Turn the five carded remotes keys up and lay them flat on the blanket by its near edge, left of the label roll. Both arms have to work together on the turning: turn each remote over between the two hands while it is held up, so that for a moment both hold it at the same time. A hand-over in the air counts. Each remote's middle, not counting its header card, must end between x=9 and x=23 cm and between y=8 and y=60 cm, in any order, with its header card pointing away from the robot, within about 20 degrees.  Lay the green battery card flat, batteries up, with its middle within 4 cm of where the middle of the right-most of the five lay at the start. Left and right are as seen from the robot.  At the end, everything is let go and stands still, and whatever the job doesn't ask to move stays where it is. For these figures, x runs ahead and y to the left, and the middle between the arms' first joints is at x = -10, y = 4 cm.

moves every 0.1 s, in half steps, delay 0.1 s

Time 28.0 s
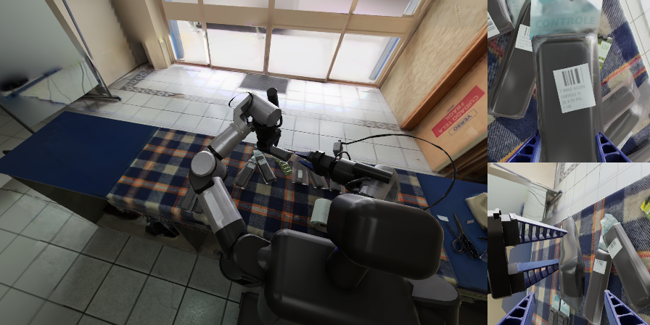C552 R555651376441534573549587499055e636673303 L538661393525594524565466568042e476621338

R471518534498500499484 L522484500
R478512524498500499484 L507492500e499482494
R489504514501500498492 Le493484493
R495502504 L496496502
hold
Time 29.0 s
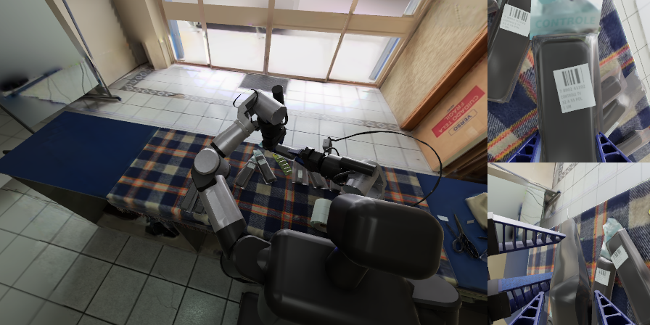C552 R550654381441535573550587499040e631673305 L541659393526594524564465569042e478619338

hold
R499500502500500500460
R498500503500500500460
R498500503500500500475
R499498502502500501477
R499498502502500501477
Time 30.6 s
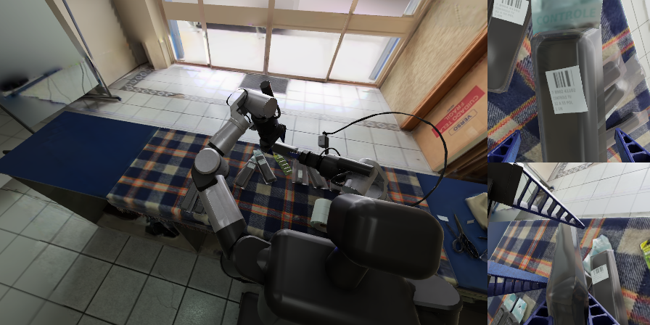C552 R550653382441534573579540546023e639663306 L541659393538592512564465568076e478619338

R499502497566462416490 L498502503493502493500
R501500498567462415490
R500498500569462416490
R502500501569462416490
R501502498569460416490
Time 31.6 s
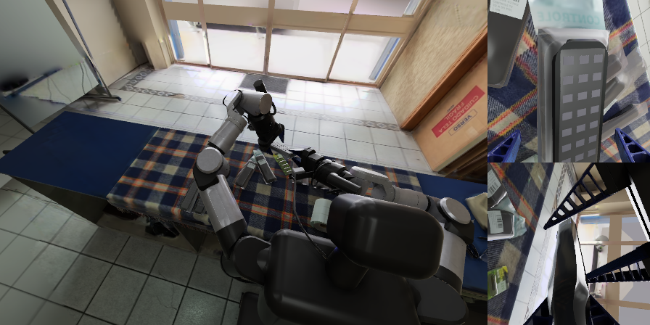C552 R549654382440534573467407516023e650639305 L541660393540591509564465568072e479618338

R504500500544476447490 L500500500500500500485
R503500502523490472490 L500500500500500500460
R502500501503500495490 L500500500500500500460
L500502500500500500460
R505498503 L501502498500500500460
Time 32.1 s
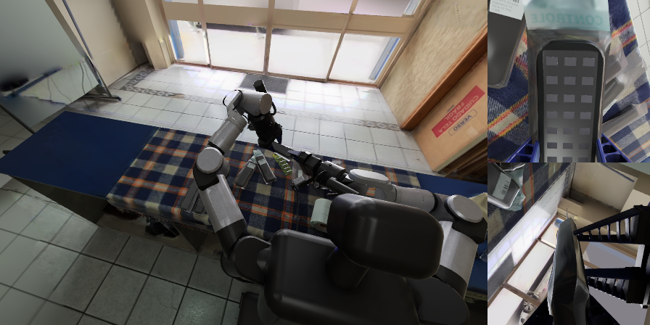C552 R549654381440534573451413500023e652633304 L541660394541591510564464568043e478618338

R507498504500502500533 L501502498500500500460
R508498503500502500533 L501502498500500500460
R516492489500502500526e513480487 L479508491501504503490e480492490
R521488475500500500507e524476477 L455514485502510504490e464492482
R529484459 L422518469509524513490
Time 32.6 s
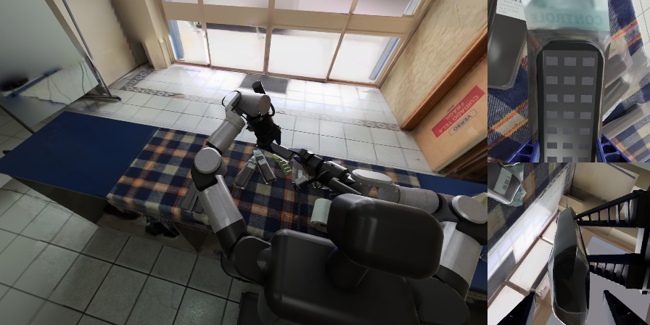C552 R553652378441534573451413500055e655631300 L534661391539592509569465563043e472617334

R535480449 L404524453511538519490
R529482459 L396528440510542521490
R521490471 L396526436510540521490
R510496485 L397528431510538521490
R502498494 L400530430511538519490
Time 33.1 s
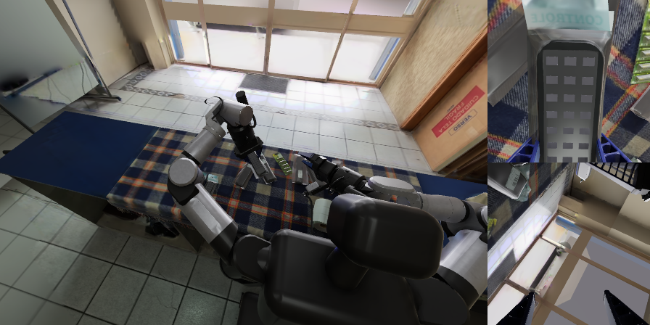C552 R559649371441534573450413500055e661627294 L509668377525597507591474533043e457616322

L402536430510538518490
L404540428509538520490
L408550429510540521490
L411558431512542522490
L426564441510540521490
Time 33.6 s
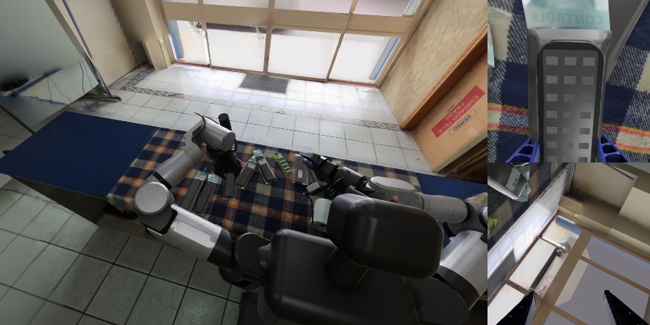C552 R559649371441534573451413500055e661627294 L481680358509599512599492490043e443613301

L443568451509538520490
L465566466504522512490
L479564474500506504490
L488550485
L494536491
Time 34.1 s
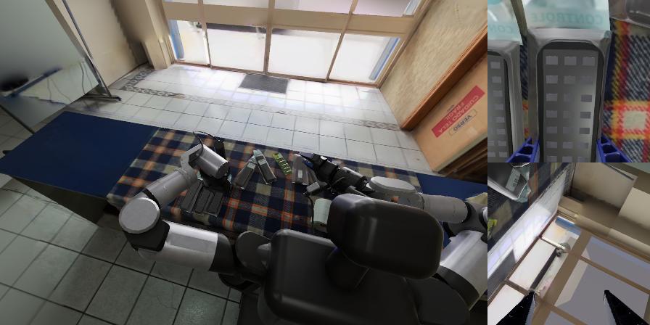C552 R559648371441534573451413500055e661627294 L474695351503599514597500476043e439612290

L499520497500500500515
L501508498498500499515
L501502498500502500512
hold
hold
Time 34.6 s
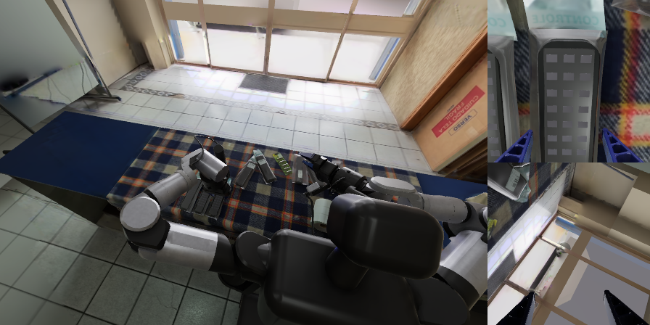C552 R559649371441534573451413500055e661627294 L474697351503599514597500476056e439612290

hold
hold
L502472504
L504444505
L530422538509510497500
L554414564516518494500
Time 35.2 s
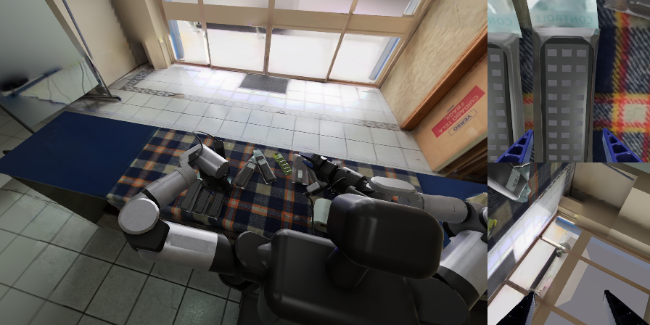C552 R559649371441534573451413500055e661627294 L476688353504599515596500473056e441612294

L578444586517522492500
L589480598517522492500
L590496596516522494505
L585498593516520494505
L564492570510514495500
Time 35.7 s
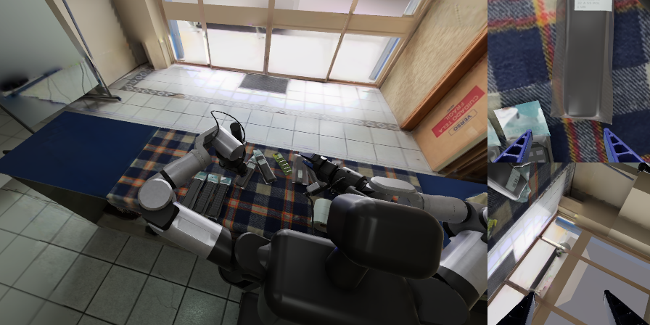C552 R559649371441534573451413500055e661627294 L499681378515595528589500454060e446616310

L543486547508510495500
L521488523506506499500
L507494507e502510508
L503496502e500510504
hold
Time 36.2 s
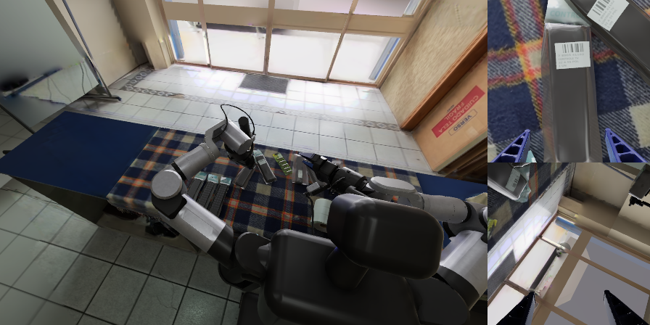C552 R559649371441534573451413500055e661627294 L503680383517594530587500451060e450618316

hold
hold
L506520506
L510540511501504498500
L509558513
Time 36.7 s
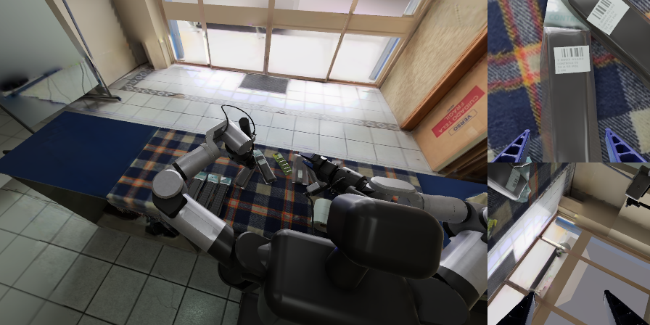C552 R559649371441534573451413500055e661627294 L504683384518594531586500450060e450620318

L509566515
L510560514
L507550512
L503536509
L503528507
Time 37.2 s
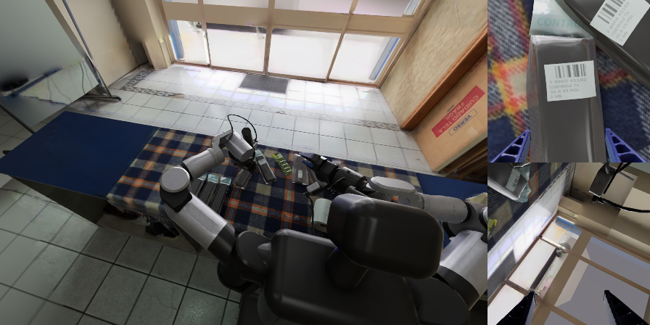C552 R559649371441534573451413500055e661627294 L506697388518594530586500449060e452624321

L502514504497498501460
L500506500497500501460
L500502500500500500460
L500502500500500500460
L503476499500500500460
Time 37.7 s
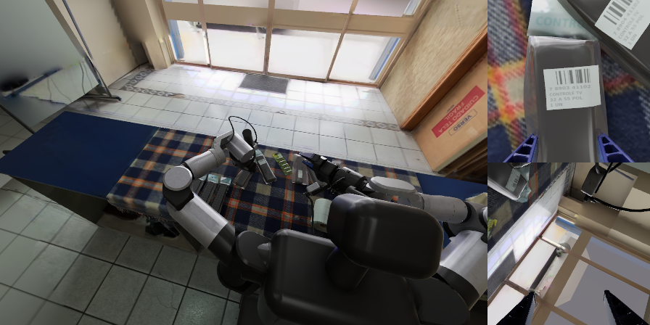C552 R559649371441534573451413500055e661627294 L507699389517594530586500449045e453624323

L503450499500500500460
L511418505499486494490
L515402507493470488490
L528410508492460483490
L532424509490454482490e525498523
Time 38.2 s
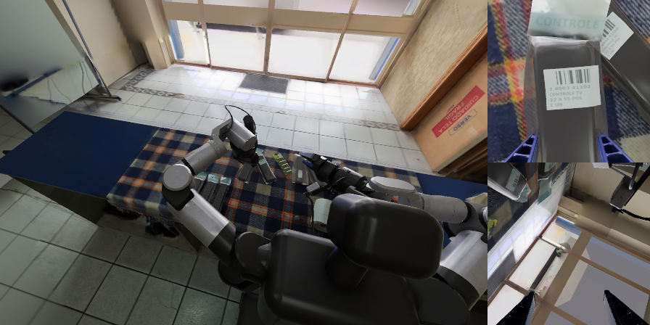C552 R559649371441534573451413500055e661627294 L510678389518594527596489473045e457621325

L538440508489454484490e530502527
L544450509489454484490
L548460507489454484490
L549464508488454482490
L552472508488454482490
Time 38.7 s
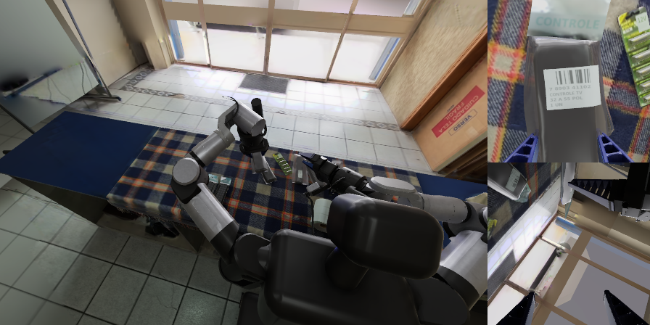C552 R559649371441534573451413500055e661627294 L522668391521594525594474520045e465620331

L554476509489452484490
L553480506488454482490
L553480506488454482490
R487508516 L551480506489456484490
R475514531 L549478505491460485490
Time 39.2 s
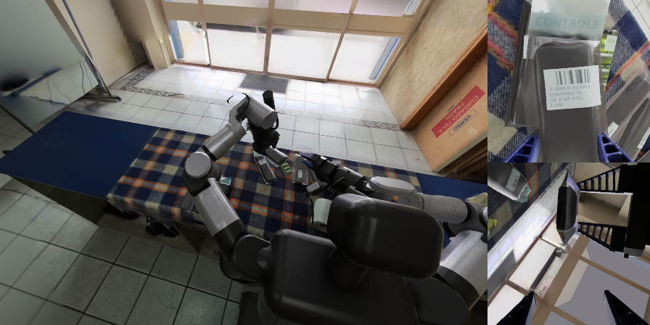C552 R557649373440534573451413500055e659628296 L536663392525594525571465561045e473618335

R468522542 L539478506492474490490
R466522545 L533478505496488495490
R474518536500500500480 L518486502499494497490
R483512527500500500480 L504496500
R490506515501502498490
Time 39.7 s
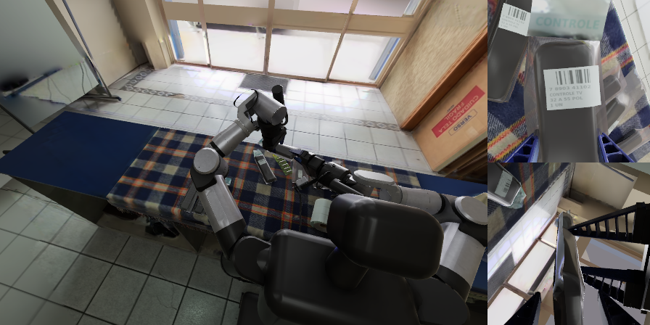C552 R550653381440534573451413500037e653632302 L541659393526593524564464568045e477617337

R497502505
hold
hold
hold
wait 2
R499502502500500500464
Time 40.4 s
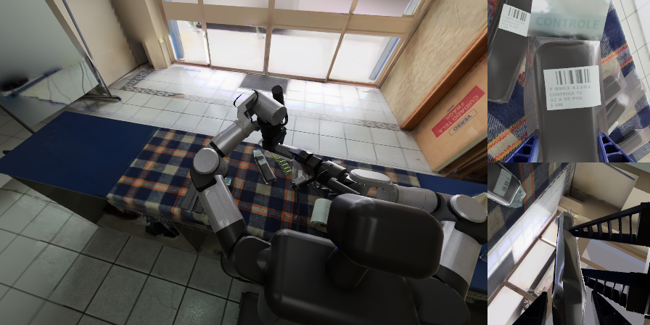C552 R550654381441534573450413500028e652632304 L541659393526593525564464568045e477617337

R498502503500500500464
R496502502499500502479
R497500501499500502482
R498500499500500500482
R500500500500500500482
L501498498500500500532
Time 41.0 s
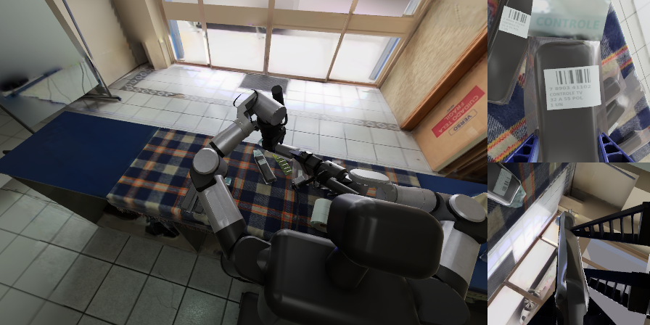C552 R550654382441534573451413500019e652632304 L541659393526593525564464568047e477617337

L501498498500500500532
L500498500497502498526
L499500502494502494507
R500500500481510521490 L498502503489502491500
R500500500465520544490 L496504502487506487500
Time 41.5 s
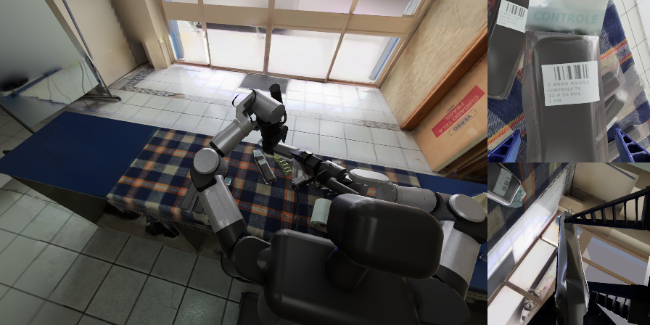C552 R550654382441534573461408512019e651635304 L541659393532593519564464568075e477618337

R499498502450528563490 L495504504487504487500e502500501
R500498500438534577490 L495502504487504487500e506498502
R502496501435538582490 L494500506491502492500
R502496501432540583490 L496502502493500496500
R502496501432540583490 L497504501
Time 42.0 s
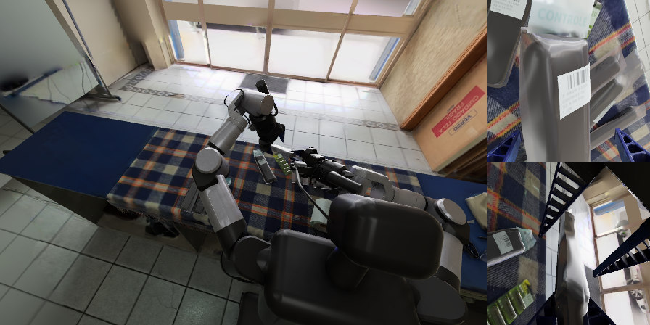C552 R549654381441534573540434564019e647648306 L541659393540591510563465569075e478618338

R502496504432540583490 L497502501
R502498504432540583490e467568503
R503496502434540584490e462572499
R502498501433538585490
R503500502431538584490
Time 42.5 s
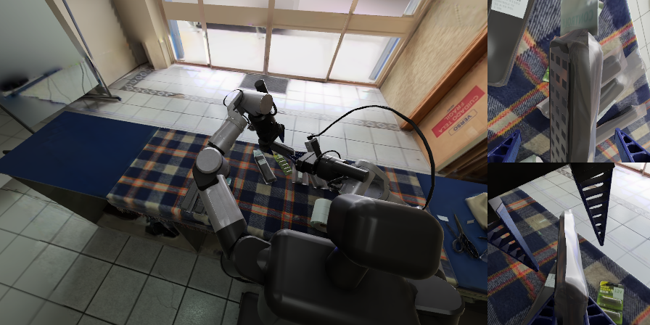C552 R549654382441534573580530551019e638663307 L541659393540591510563465570075e478618338

R503500502432538583490
R502498501435538579490
R503498502446532565490 L500502500498500499485
R503498502459524552490 L500500500500500500485e499488494
R504500500480514527490 L499500502500500500460e497486493
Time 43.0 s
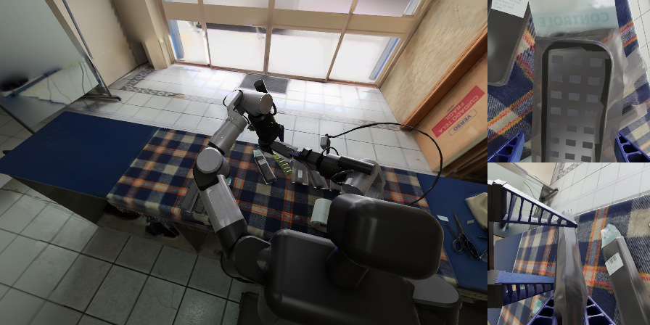C552 R549654382440534572551586501019e630673305 L541660393540591509563465569055e478618338

R504500500496504507490 L496500502502500501460
R503498502e516490501 L498502499500500500460
R505498503e518486502 L498504499500500500460
R507496504501502498538 L500502500500500500460
R506496502501500498538 L500502500500500500460
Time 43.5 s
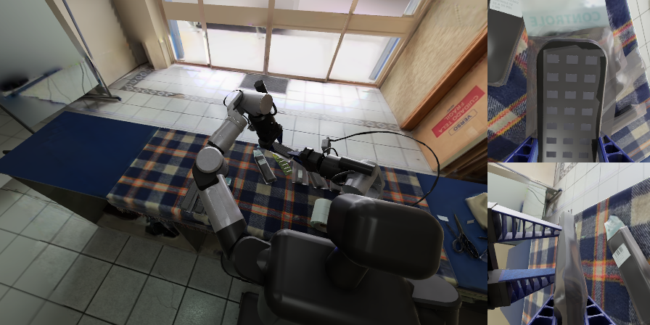C552 R549654382441534573549587499027e631674304 L541660393540591509563465569045e477617337

R513492487500500500529 L482506495502504501490
R522492474500500500509 L464508486503510502490
R530482460 L438520467505524510490
R536480452 L425524450510538518490
R530482460 L418526435510542521490
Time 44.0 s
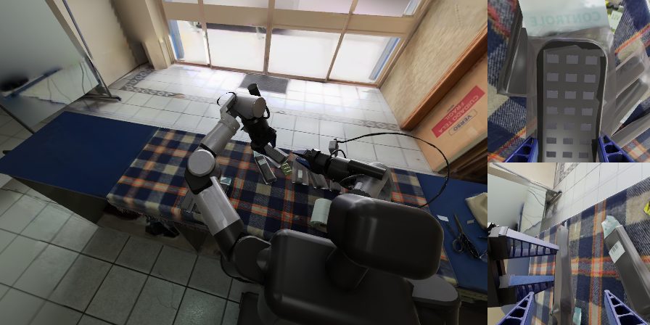C552 R557650374441534573549587499055e635673303 L526664385533594507580469552045e467617331

R521488471 L416528427510542521490
R510494485 L418532421511542519490
R502500494 L421536416511544519490
R499502494 L427542415510544521490
R498502496 L429546414510542521490
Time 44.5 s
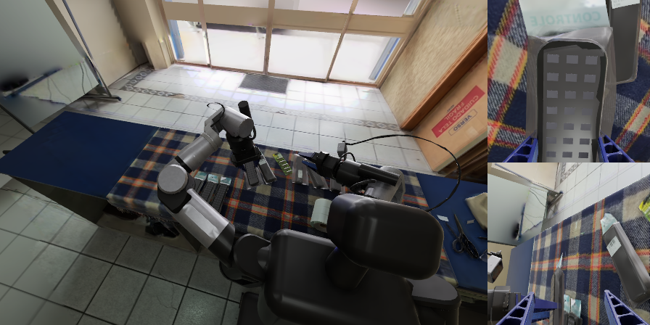C552 R559648371441534573549587500055e638673301 L506672366518598507597481517045e452616317

L436554418510542521490
L442562424510544521490
L458566440510540518490
L469566452508534517490
L481562466503520509490
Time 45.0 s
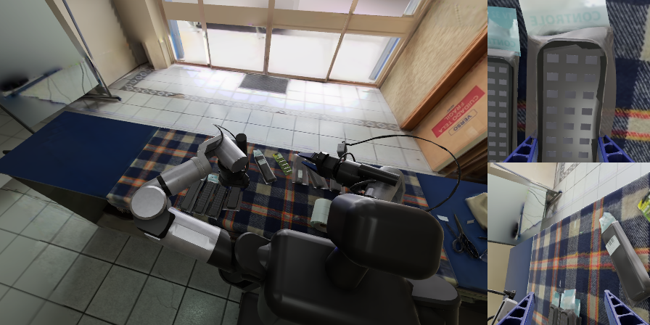C552 R559649371441534573549587499055e638673301 L492687350504599514598499479045e442613301

L487560475499506502490
L494548484
L499536490
L500520496498500499515
L502510497498500499515
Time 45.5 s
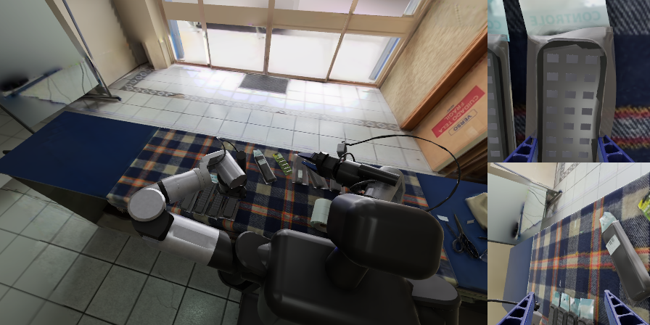C552 R559649371441534573549587500055e638673301 L490697347503599514597500476052e441613298

L504504498500500500512
L504504498
L502502497
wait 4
L503472502
L507444507
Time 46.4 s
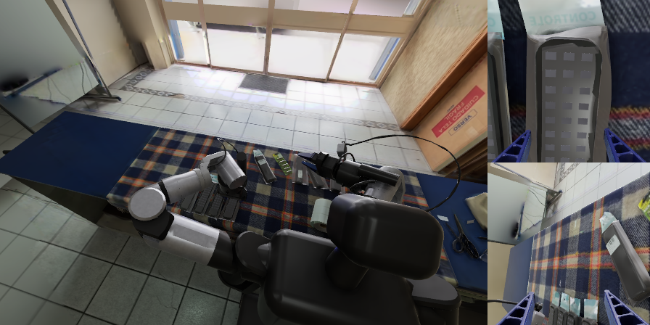C552 R559648371441534573549587500055e638673301 L491696346503599513597500476059e443614301

L534422543510484499500
L560416570514466500500
L583442589514466500500
L592472600516468501500
L594492598514468500500
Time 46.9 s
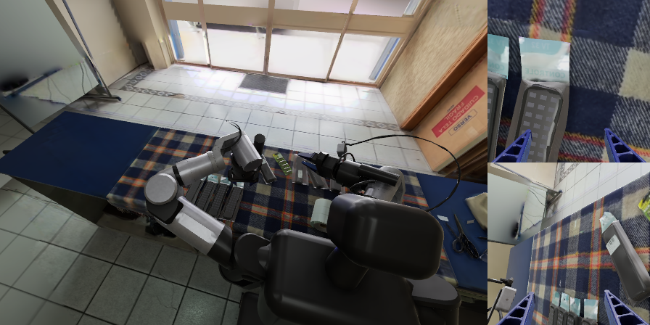C552 R559648371441534573549587500055e638673301 L506681364497597523600502503059e453616318

L594498598513470499500
L589498595512470500500
L585494593512470500500
L563490569509476501500
L542488546506482502500
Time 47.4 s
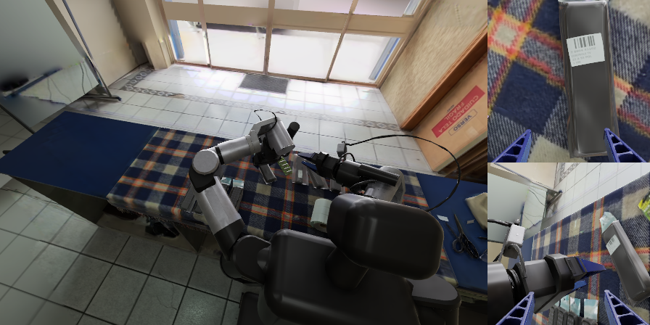C552 R559648371441534573549587500055e638673301 L529680388489594532595500530059e476620337

L520492525503490499500
L506496509
hold
hold
hold
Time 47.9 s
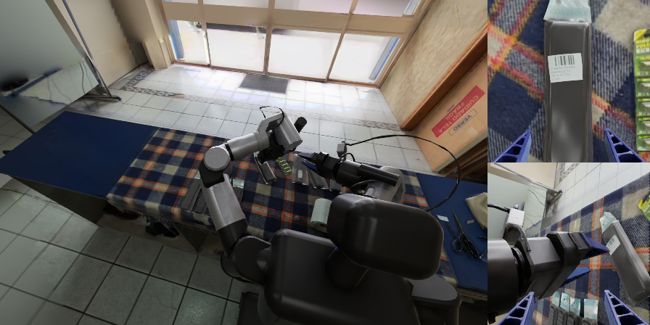C552 R559648371441534573549587500055e638673301 L531680391489594532594499533059e482621340

L498518506
L494538513
L489558517
L490564520
L491560518
L493550515
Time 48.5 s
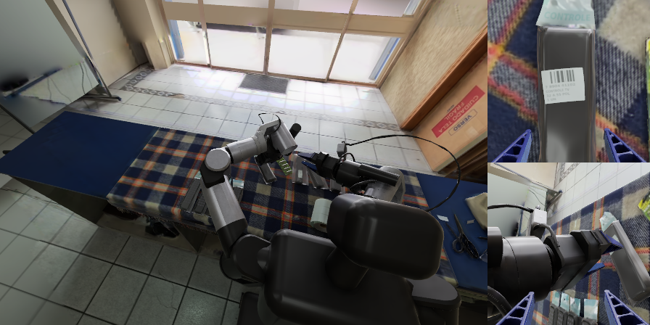C552 R559648371441534573549587500055e638673301 L529694395489594533594499533059e481626341

L495536511
L495528508
L497516505500502500460
L497508501500502500460
L499502502502500501460
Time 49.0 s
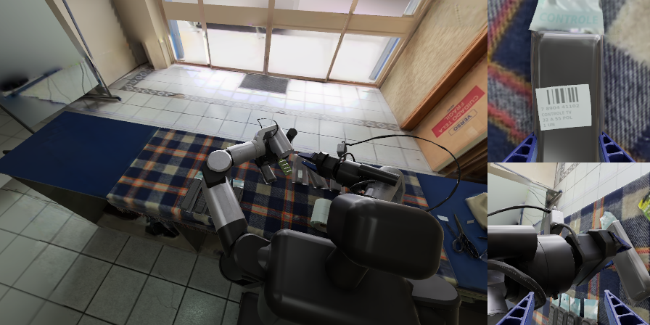C552 R559648371441534573549587500055e638673301 L529698397490594532595499532047e481628341

L497502501502500501460
L498478499499500502460
L498454499
L503414502501494491490
L503390499498488484490
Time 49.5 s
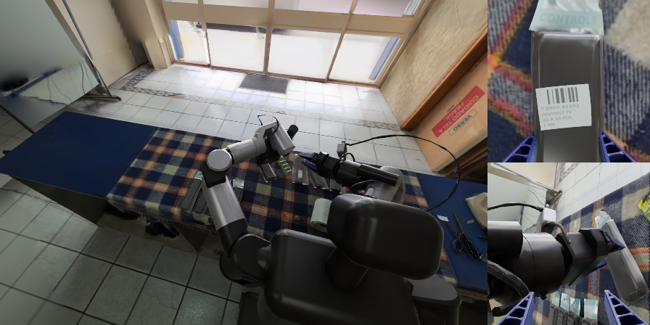C552 R559648371441534573549587500055e638673301 L528690396490595531594499534047e481625340

L506386499497478475490
L512394493495470463490
L515418491493468462490
L524440489493468462490
R489508514 L536456492493472462490
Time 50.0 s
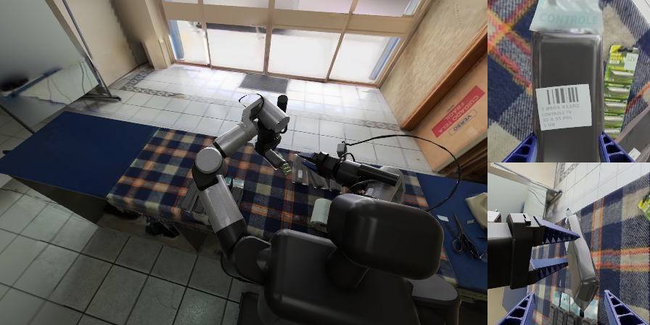C552 R559648371441534573549587500055e637673302 L532666393512596525578475557047e477618337

R476514530 L544464498494472465490
R468520539 L540470500495482478490
R465522544 L531474503499492490490
R473520535498500499483 L521482501
R479516525498500499483 L507492500
